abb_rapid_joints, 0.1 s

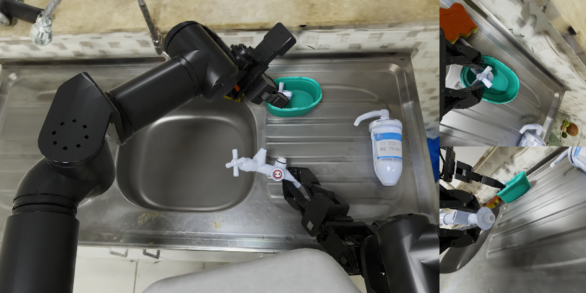R joints 91 -127 -50 -140 131 -33 52, 391 -75 78, 74 44 -51, -66 33 -67, 24. L joints 91 171 78 -55 83 43 -13, 609 -61 69, 28 -46 -84, -84 -54 2, 32. Camera 145 -8 852, 38 11 -92, 4 -99 -10
T_ROB_R: MoveAbsJ [91.2,-126.5,-50.2,-139.7,131.3,-33.3,51.6], vmax, fine, tool0;
T_ROB_R: g_MoveTo 23.7;
T_ROB_L: MoveAbsJ [91.3,170.6,77.8,-55.4,82.7,43.3,-13.2], vmax, fine, tool0;
T_ROB_L: g_MoveTo 31.8;

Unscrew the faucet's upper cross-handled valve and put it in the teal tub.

T_ROB_R: MoveAbsJ [93.6,-124.5,-48.6,-139.5,134.9,-29.5,53.5], vmax, fine, tool0;
T_ROB_R: g_MoveTo 0.0;
T_ROB_L: MoveAbsJ [92.5,170.9,77.7,-54.8,82.2,42.2,-13.4], vmax, fine, tool0;
T_ROB_L: g_MoveTo 0.0;
